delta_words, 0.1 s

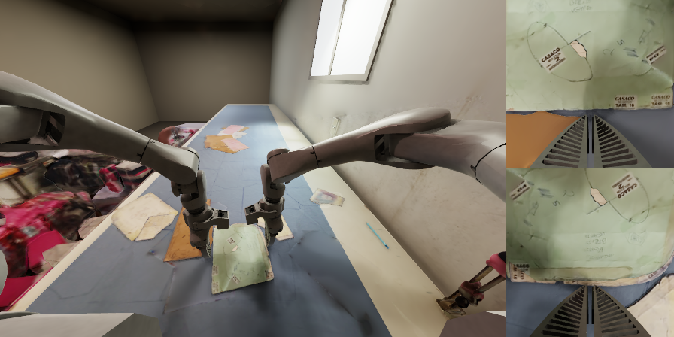R 66 589 406, 0 100 0, -19 0 98, 6. L -173 589 357, 0 100 -1, 18 -1 -98, 5. Base. Camera 611, 0 50 87, 100 0 0

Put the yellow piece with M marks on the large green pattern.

R left 1 up 14 away 4 cw 4 open 40 L left 7 up 14 away 4 ccw 1 open 40 B500500500
